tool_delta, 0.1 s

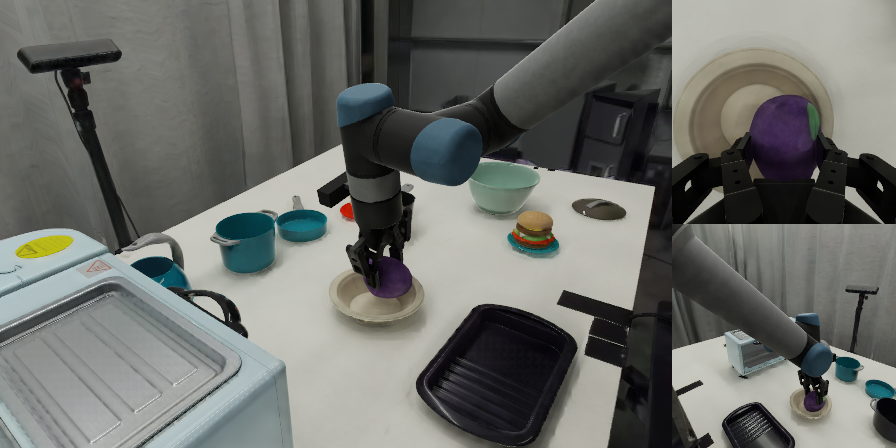R 70 421 643, 13 98 12, 68 -17 71, 51. Camera 491, -1 46 89, 100 3 0

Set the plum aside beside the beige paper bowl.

R533457460500504486479
